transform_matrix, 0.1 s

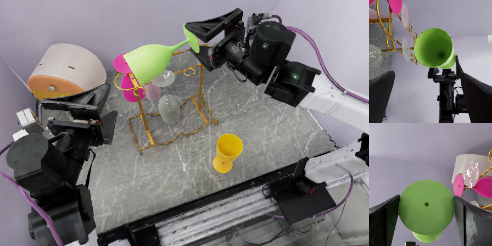R 351 -26 460, 94 35 2, 10 -20 -98, 75. L 247 214 429, 92 -38 -5, 0 -11 99, 91. Camera -85 147 833, 49 -16 -86, -32 -95 0
right matrix: 0.340 0.096 0.936 0.351 -0.915 -0.197 0.352 -0.026 0.218 -0.976 0.022 0.460; gripper: 0.075
left matrix: 0.388 0.004 0.922 0.247 0.916 -0.112 -0.385 0.214 0.102 0.994 -0.047 0.429; gripper: 0.091

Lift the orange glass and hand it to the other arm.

right matrix: 0.319 0.196 0.927 0.387 -0.875 -0.316 0.368 -0.028 0.365 -0.928 0.071 0.483; gripper: 0.035
left matrix: 0.437 -0.045 0.898 0.238 0.859 -0.273 -0.432 0.206 0.265 0.961 -0.081 0.411; gripper: 0.092
